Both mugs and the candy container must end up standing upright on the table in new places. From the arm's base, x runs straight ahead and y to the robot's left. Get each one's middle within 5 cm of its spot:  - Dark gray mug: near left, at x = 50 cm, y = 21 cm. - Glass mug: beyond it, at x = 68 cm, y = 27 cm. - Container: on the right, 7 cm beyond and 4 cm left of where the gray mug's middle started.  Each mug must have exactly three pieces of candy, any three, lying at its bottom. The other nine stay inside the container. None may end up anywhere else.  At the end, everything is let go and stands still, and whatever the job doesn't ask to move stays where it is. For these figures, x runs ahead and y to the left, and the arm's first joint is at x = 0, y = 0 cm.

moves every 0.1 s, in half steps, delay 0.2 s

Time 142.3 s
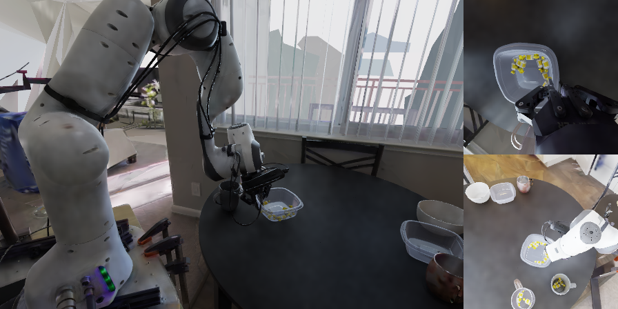C523 R528637449526596509409527469017e470485399

R499504503
R501504504
R503504503
R503504503
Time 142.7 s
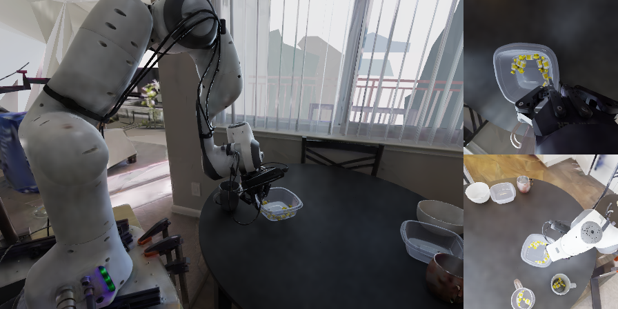C523 R528637448526596509409527469017e469484399

R503504501
R501504502
R501504502
R501504502
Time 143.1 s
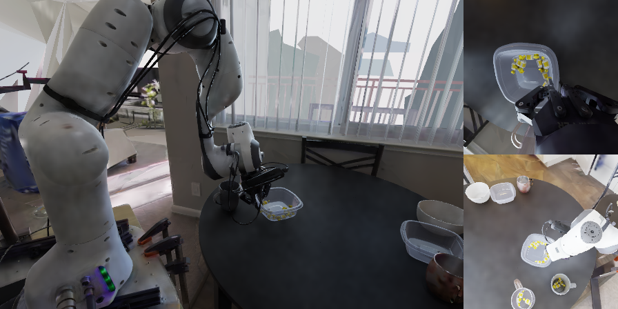C523 R528637448526596509409527469017e470484398

R513504478
R523504453
R535504428
R541502413
R542500410
R538498412504496499490
R535496415506496498490
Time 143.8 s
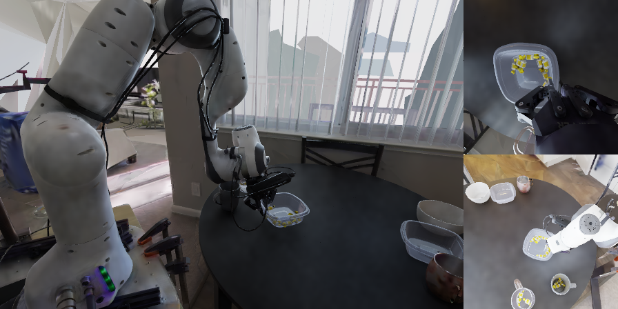C523 R534638437525597506408526470017e473484395

R534494417506496498490
R534494417504496499490
R534494417504496499490
R534494417504496499490
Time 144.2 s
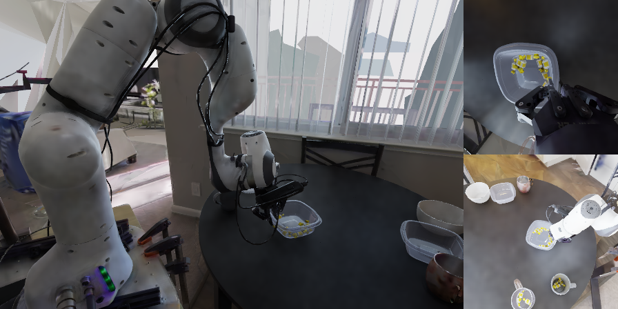C523 R540638424526596506408526470017e477484388

R533492420506496500490
R531494421506494500490
R531494423506494500490
R532492424506496500490
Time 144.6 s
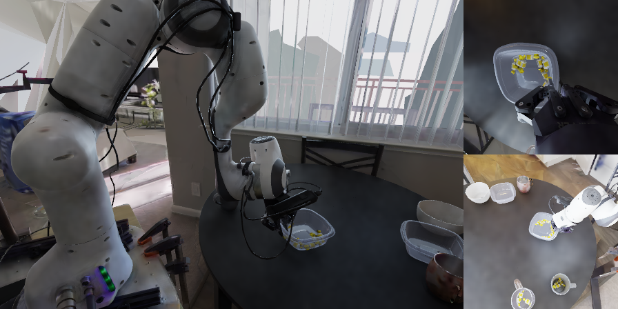C523 R546638410526596506408526470017e481484380

R533492426506496498490
R535492428506496498490
R538492429504496499490
R542494427504496499490
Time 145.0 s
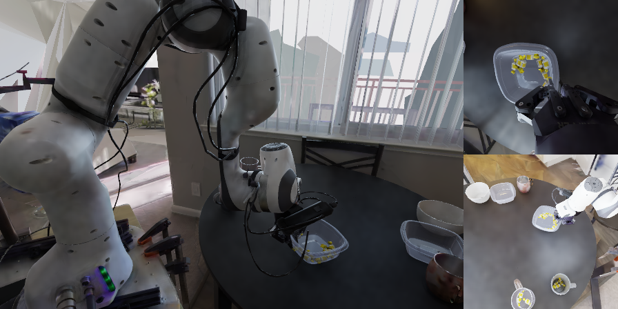C523 R551638397525597507408526470017e484485369

R545496424
R546498422
R546500422
R547504423
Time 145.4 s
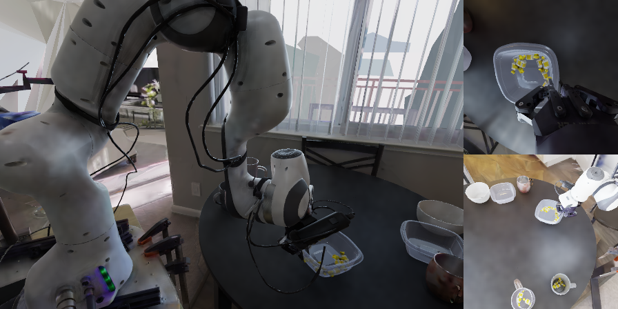C523 R556637384525597508408526470017e486485357

R547504425
R537506450
R535510455
R531514463
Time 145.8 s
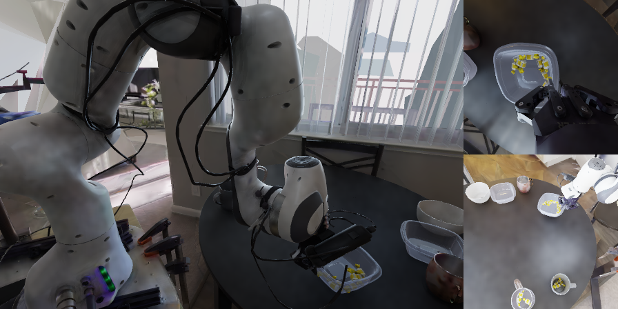C523 R561636372525596508408526469017e486486345

R532514465
R526512473
R524520483
R518526491
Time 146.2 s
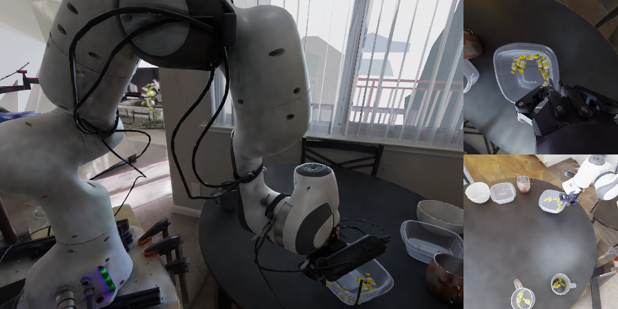C523 R564637365525596508409526469017e486488339

R516530496
R514530497
R515528495
R516526492
